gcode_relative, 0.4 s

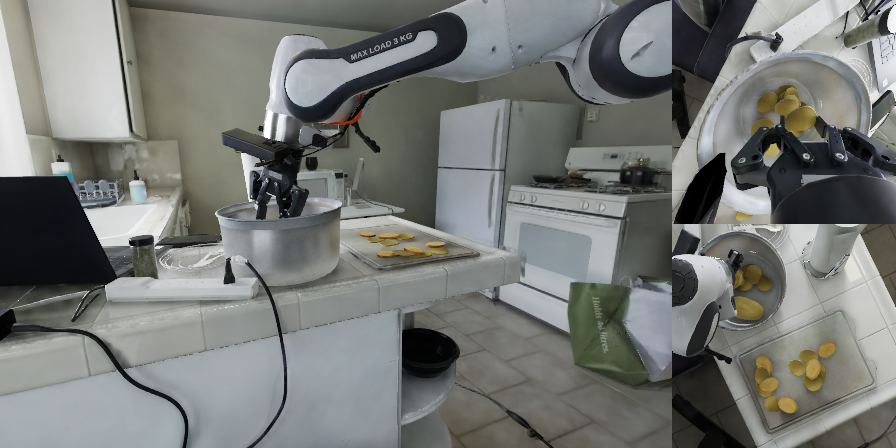R 787 285 101, 26 9 -96, 95 13 27, 56. Camera 219 692 243, 67 -71 -21, -73 -68 -3

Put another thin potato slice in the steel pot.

G91 G1 X0.2 Y3.2 Z-23.1 A0.2 B0.1 C0.2 S46.3
